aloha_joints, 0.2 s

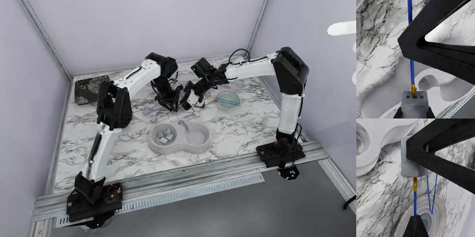R joints 41 110 74 -17 -25 -96, 322 -35 98, 16 67 -72, 51 57 64, 1. L joints -46 138 132 -85 24 -4, 274 19 107, -29 -27 -92, -61 -69 39, 23. Camera -263 151 768, 58 -16 -80, -27 -96 0
[-0.797, 2.409, 2.298, -1.476, 0.415, -0.075, 0.24, 0.708, 1.918, 1.289, -0.290, -0.430, -1.679, 0.01]

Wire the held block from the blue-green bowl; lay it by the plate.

[-0.798, 2.408, 2.297, -1.475, 0.414, -0.073, 0.10, 0.722, 1.918, 1.290, -0.292, -0.434, -1.671, 0.00]
